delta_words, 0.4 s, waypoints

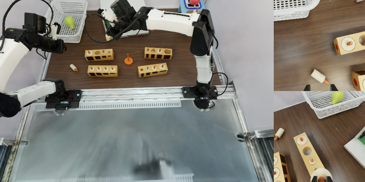R -151 536 565, -70 63 34, 43 0 90, 9. L -403 576 496, 7 85 52, 99 0 -14, 23. Camera 746, 0 92 39, 100 0 0

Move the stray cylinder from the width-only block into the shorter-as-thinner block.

R left 89 down 22 near 4 tipnear 1 ccw 3 tipright 2 close 9 L near 1 tipaway 0 open 1
